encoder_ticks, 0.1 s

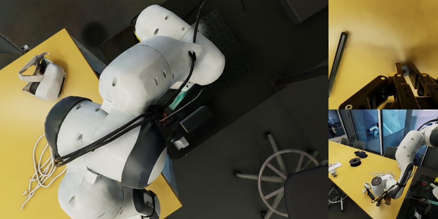R joints 21 40 18 -115 -35 149 43, 451 370 14, 4 -7 -100, -37 93 -9, 17. Camera 129 131 997, -1 -2 -100, -85 53 0
2284,2508,2255,740,1651,3741,2542,17

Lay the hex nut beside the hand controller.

2284,2508,2255,740,1651,3741,2542,36
